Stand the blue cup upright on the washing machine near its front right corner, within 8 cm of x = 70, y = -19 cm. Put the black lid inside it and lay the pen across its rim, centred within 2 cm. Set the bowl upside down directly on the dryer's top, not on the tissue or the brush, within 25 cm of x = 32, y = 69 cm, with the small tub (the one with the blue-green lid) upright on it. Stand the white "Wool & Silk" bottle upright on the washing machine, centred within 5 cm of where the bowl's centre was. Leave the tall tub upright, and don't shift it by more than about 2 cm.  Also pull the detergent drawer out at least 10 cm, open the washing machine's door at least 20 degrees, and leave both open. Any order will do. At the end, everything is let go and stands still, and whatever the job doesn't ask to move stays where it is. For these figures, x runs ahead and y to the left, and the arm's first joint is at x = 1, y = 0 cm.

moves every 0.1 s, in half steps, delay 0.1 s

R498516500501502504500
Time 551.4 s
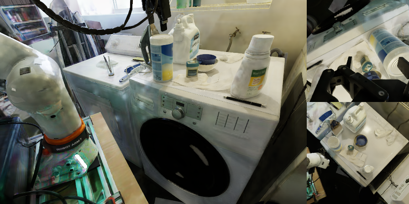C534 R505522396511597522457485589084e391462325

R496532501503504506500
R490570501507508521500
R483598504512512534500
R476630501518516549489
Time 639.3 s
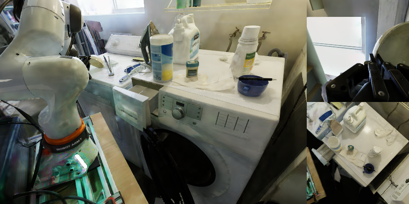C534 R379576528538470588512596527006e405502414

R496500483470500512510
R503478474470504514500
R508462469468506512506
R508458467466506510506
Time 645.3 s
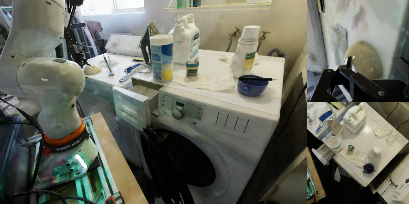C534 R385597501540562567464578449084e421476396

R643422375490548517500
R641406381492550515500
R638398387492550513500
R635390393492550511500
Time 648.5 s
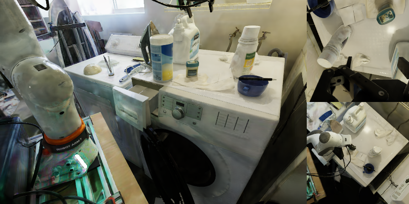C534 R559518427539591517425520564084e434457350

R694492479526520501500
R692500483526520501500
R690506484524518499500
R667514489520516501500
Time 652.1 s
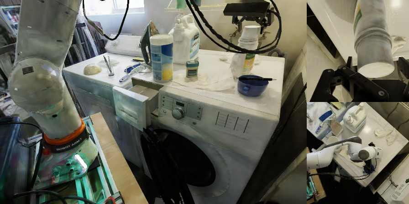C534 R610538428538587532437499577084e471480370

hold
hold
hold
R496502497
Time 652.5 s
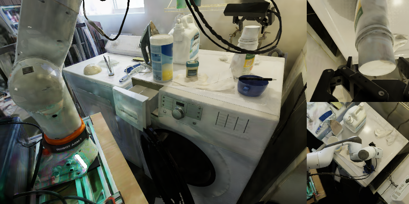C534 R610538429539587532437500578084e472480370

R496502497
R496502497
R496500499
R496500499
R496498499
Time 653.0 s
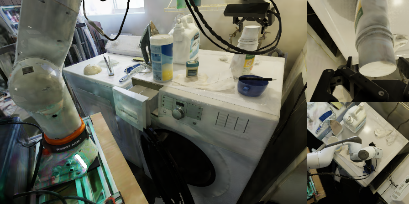C534 R610539429539587532437500578084e472480370

hold
R496498497
R496498497
R496498497
R496498497500500500460
R498498498500500500460
R498498498500500500460
R498498498500498500460
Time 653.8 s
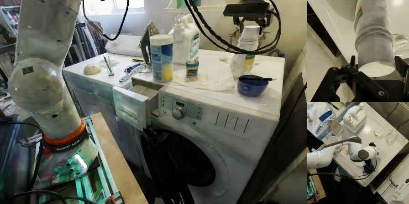C534 R610539429539587531437500578069e471480370

R498500500500498500460
R498500500500498500460
R498500500500498500460
hold
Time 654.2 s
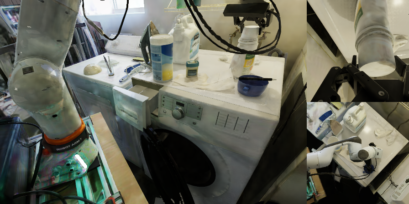C534 R610539429539587532437500578068e471480370

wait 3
R498484500
R500468498
R498452500
R498438500
R493438507
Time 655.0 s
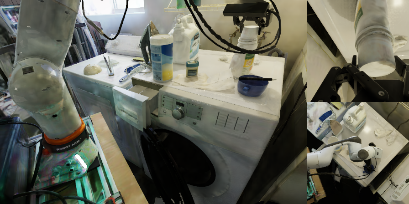C534 R609538428538587531436500577068e471479370

R490438515502498498490
R482442528
R471448537504496497490
R458454547504494499490
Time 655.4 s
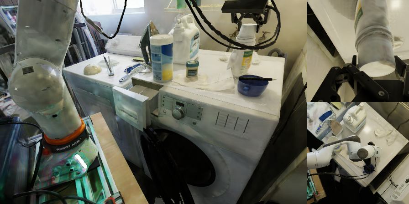C534 R606536431536588531434500575068e469478370

R445456553504494497490
R436454560504492497490
R431454564505492495490
R431456564505492495490
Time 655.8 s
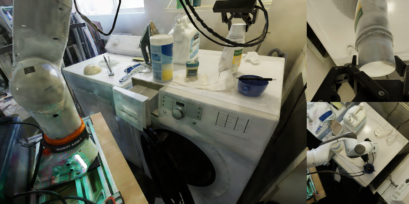C534 R596536440533588533429499571068e465475370

R433458562505494495490
R440458555505494495490
R447458552505496493490
R458454545507498493490
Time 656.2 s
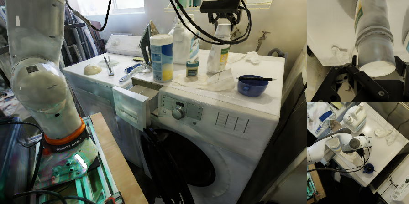C534 R584537449530589535424499565068e460471370

R465452540507498493490
R474452533507500493490
R482454526505502493490
R491458521505504493490
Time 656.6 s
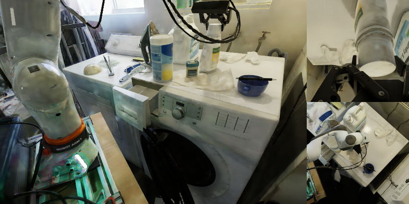C534 R577537455528589537422499562068e457469370

R498462516507504493490
R506472513507504493490
R511482509507506493490
R515486506507506493490
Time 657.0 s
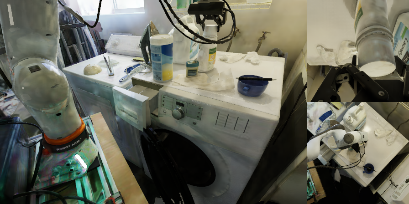C534 R574538456528589537421500561068e455468370

R518492504507506493490
R518496504507506495490
R518500504504506497490
R520500505504504497490
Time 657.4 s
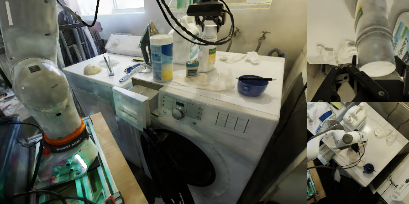C534 R574539456530588538421500562068e454468369

R520500505504504497490
R520500505504504499516
R520500505504504499516
R519500507504504499516
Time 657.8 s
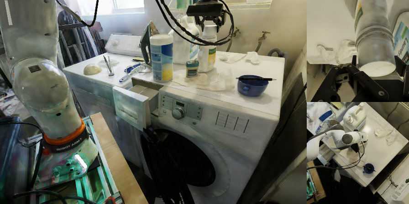C534 R574538456530588538421500562074e454468369

R520500505504504499511
R518502504
R516504504
R512504504
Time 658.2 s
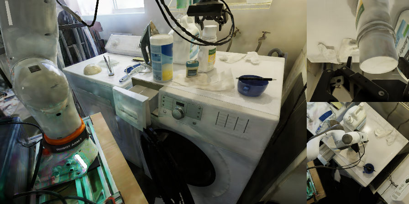C534 R575538456531587538422501563084e455468369

R509502505
R507498505
R505496505
R504496503
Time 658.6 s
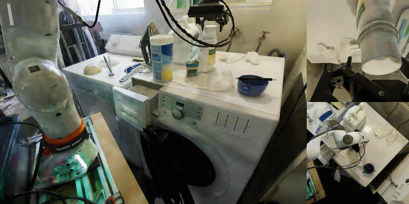C534 R576539457532587539422500563084e455468370

hold
hold
hold
R496502499
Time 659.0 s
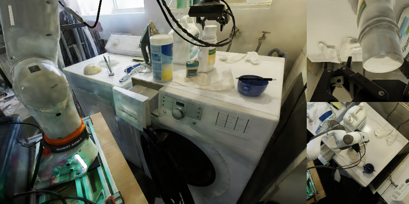C534 R577538457532586539423500563084e456469370

R496502499
R496502499
R496500499
R496500499
R496500499
R496500499
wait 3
R493484493
R488468484
R479446475
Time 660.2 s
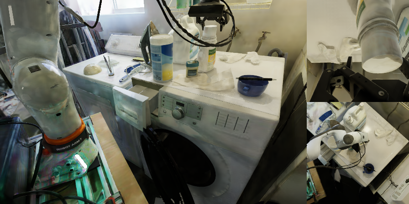C534 R577538457531587539423500563084e455468369

R470430466
R465436459500496500500
R462452453500492500500
R452492437502480500500
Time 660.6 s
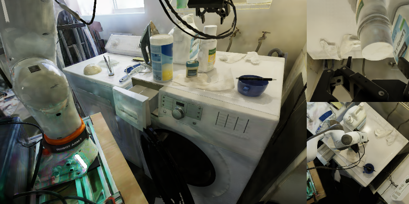C534 R574528454531586540422498563084e452465366

R443528426504470501500
R429568410510456501500
R418592401514448500500
R407604395517444494500
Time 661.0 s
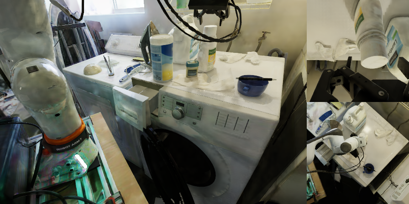C534 R568534444521585549413494548084e448462361

R399608392518446488500
R397596396518452484500
R394586397516458482500
R405568409513466481500
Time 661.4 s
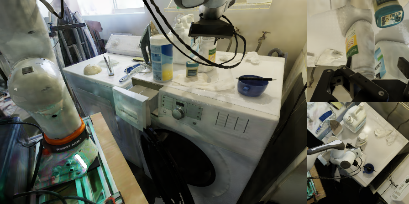C534 R556550431511578561403493525084e444460355

R416556420510472483500
R435544445508480487500
R448538463505484491500
R465524477503488492500
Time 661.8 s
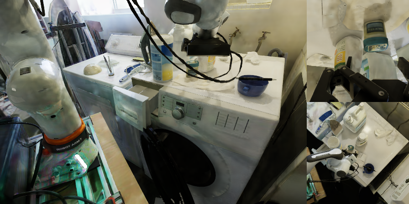C534 R548558422507575566401497514084e440458352

R476514483501492494500
R486504484501496494500
R488502484
R490500485
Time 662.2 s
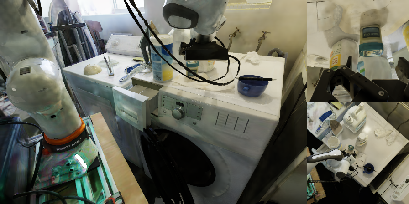C534 R546560422506575566401498512084e440458351

R488502484
R490500485
R493500489
R497500496
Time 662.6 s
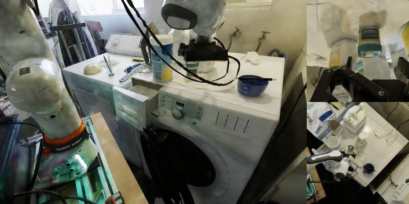C534 R545560420507574567401499511084e439458350

hold
R502502502
R504502503
R506502501
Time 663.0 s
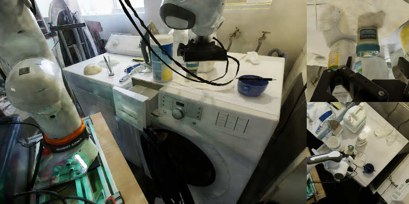C534 R544560420507574567401500510084e438457350

R506502501
R506502501
R504502501
R504504501
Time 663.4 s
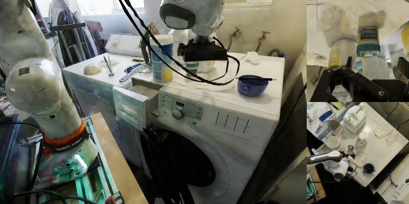C534 R544560420507574567401500511084e438457350

R502504500
hold
R504514513500498502500
R509524525500496502500
R511536540500492500500
R518544551500490500500
R519548553498492498500
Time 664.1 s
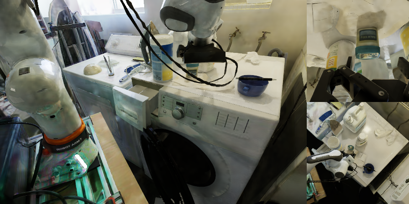C534 R544563424505574567400499509084e440458352

R521548553
R520544549
R516538544
R515532538
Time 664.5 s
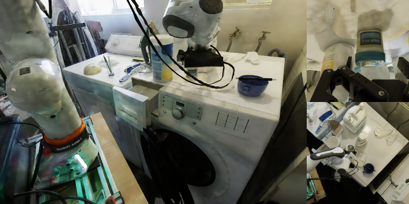C534 R545570430504575566400499507084e445460356

R514526534
R514520528
R513516526
R512510520
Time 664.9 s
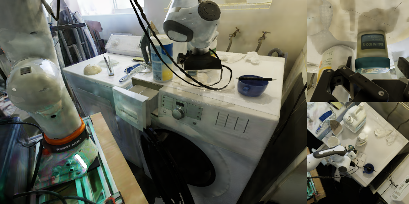C534 R545574433504575566400499507084e448462358

R512506516
R511502511
R511500511
R509500511
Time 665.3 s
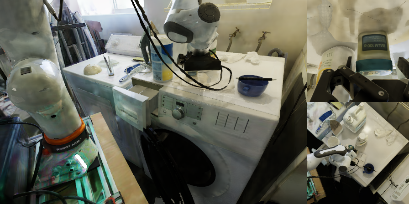C534 R546575434504575566400499507084e449462359

R509500511
R507502509
R505502505
R504502501
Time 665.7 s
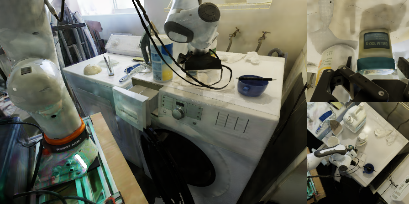C534 R546575435504575566400500506084e450463360

hold
hold
hold
hold
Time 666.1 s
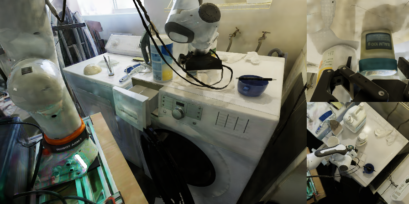C534 R547575435505575566400500507084e450463360

hold
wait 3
R498498500502500502460
R498498500502500502460
R498498500502500502460
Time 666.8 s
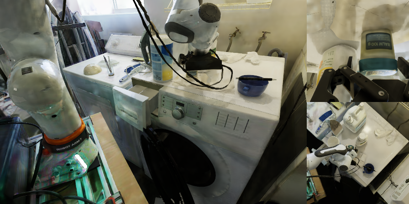C534 R547575435505575566400500507073e450463360

R496498499500500502460
R496498499500500502460
R496498499500498502460
R496498499500498502460
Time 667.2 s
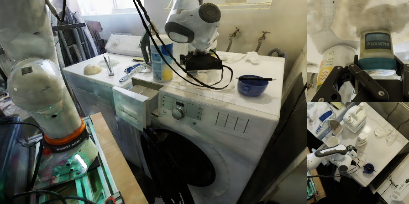C534 R547575435505575566400500507063e450463360

R496498499500500502460
hold
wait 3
R498480500
R498462500
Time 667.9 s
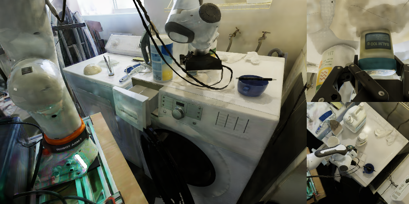C534 R547575435504574567400500507063e449463360

R501426490
R504396482
R503364462
R501344446496502499490
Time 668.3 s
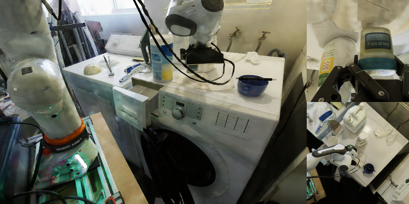C534 R548564434504575566400499506063e445460356

R488334438494502501490
R476330436490502501490
R454334452486500502490
R438342464483500504490
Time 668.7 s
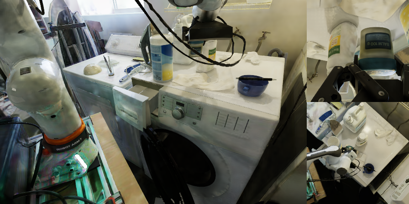C534 R545539425503578563400498506063e434457348

R419362487481500504490
R407380504479500503490
R387404528477500503490
R375422546477498503490
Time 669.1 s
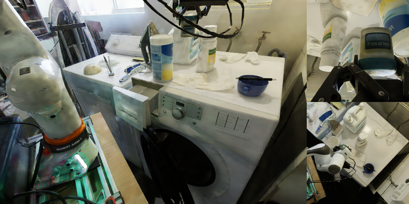C534 R532519424500584555400496506063e422455342

R365442563477498503490
R359458572479498503490
R358476580480498501490
R358490582482498502490
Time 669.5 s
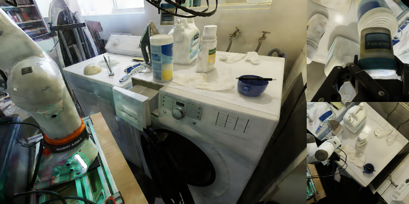C534 R510511434496589545400493504063e413455339

R358506584484498500490
R360514587486500500490
R362524587488500500490
R365528589490500499490e471504508
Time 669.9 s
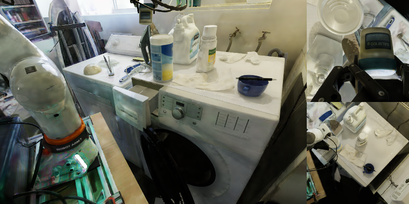C534 R488512448493592537400491503063e408456338

R369532592492500497490e476504513
R374536597495500495490
R376540601
R378544603
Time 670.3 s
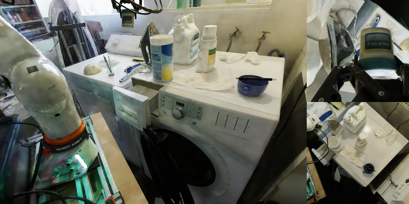C534 R466517461492595532401490503063e405456340

R379550607502502498490
R379554609
R380556613506500499490
R380558615508500499490
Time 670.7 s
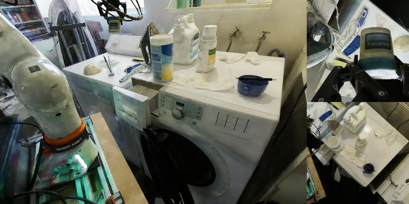C534 R446525474492595531400491503063e404457343

R380562615508500497490
R380562615510500497490
R378564617512500498490
R376562619514500498490
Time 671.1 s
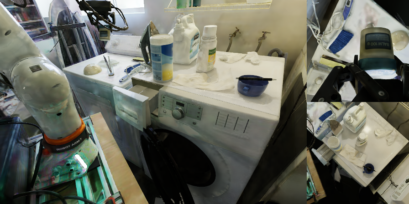C534 R427535487495594533400493503063e408456350

R373564621518500500490
R371564622520502503490
R373568621522502503490
R371568620526500505490
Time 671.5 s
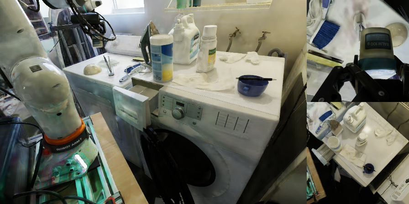C534 R410547501501592539400499505063e416458362

R365574622529500506490
R359580619531500508490
R362586613533500506490
R365592607533500506490
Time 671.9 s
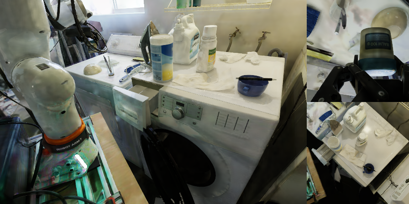C534 R393558514505586551400502506063e425464377

R387584594532500504490
R404574584530500504490
R430556572524500503490
R448542562518498504490
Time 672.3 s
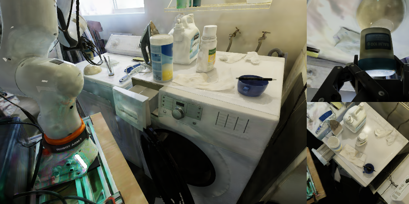C534 R381571525508578563400503509063e424472392

R460522543511496506490
R468508530507496505490
R471498518505494505490
R472496513505494505490
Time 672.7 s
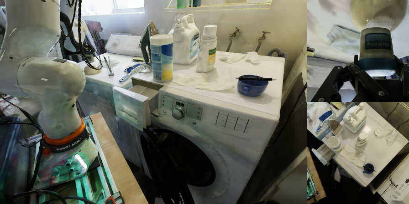C534 R380575529509575565401502510063e423476397

R473496509503494504490
R473498507503494506490
R475500505501494504490
R483502504
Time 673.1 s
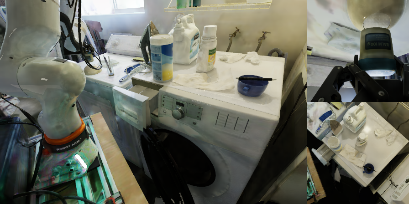C534 R378574530506575566400501509063e422477397

R492502503
hold
hold
hold
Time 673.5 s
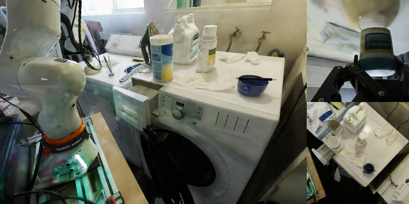C534 R376574530505574567400500508063e422477398

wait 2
R503512496
R503522496
R503530494
R501534494
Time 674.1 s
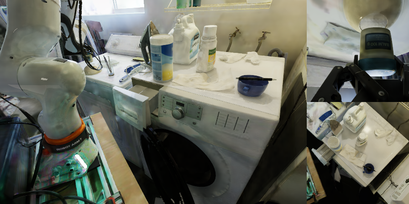C534 R377576530505574567400501507063e422478398

R501528496
R498522498
R498512500
R498504500
